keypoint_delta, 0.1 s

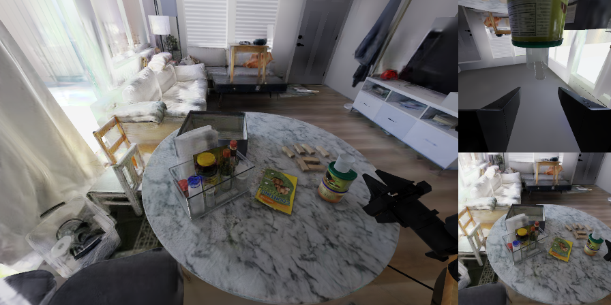R 422 337 341, -33 -17 93, -94 -3 -34, 50. Camera 517, 2 62 79, 100 -3 0

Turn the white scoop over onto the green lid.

R510482474496501498504501502
